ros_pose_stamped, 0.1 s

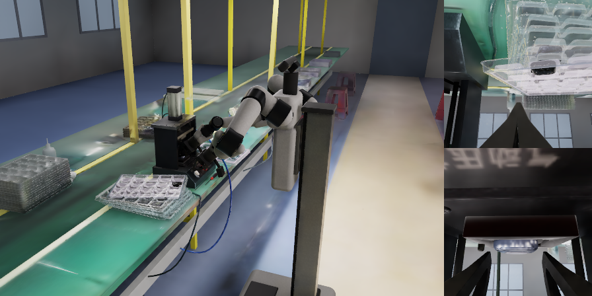R 559 -114 126, 72 -2 -70, 3 100 0, 48. L 384 99 152, 70 6 -71, -9 100 0, 0. Camera -353 1619 867, 35 -87 -34, -93 -37 0
right_pose: {position: {x: 0.5586, y: -0.1137, z: 0.1260}, orientation: {x: 0.016, y: 0.921, z: -0.007, w: 0.388}}
right_gripper: {position: 0.0482}
left_pose: {position: {x: 0.3841, y: 0.0990, z: 0.1516}, orientation: {x: -0.040, y: 0.923, z: 0.015, w: 0.382}}
left_gripper: {position: 0.0000}

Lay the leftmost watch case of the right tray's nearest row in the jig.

right_pose: {position: {x: 0.5621, y: -0.1116, z: 0.1215}, orientation: {x: 0.017, y: 0.922, z: -0.007, w: 0.387}}
right_gripper: {position: 0.0477}
left_pose: {position: {x: 0.3840, y: 0.0990, z: 0.1515}, orientation: {x: -0.040, y: 0.923, z: 0.015, w: 0.382}}
